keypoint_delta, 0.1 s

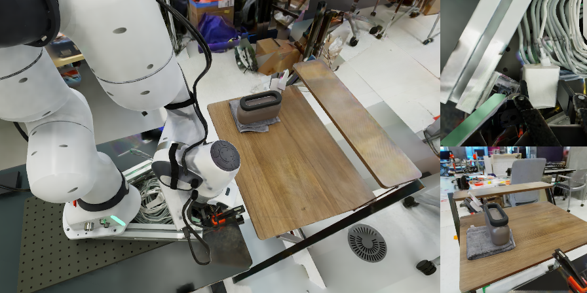R -98 750 294, -32 95 5, -43 -19 88, 37. Camera 833, 0 82 57, 100 0 0

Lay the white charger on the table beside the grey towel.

R491492503482493531515507466
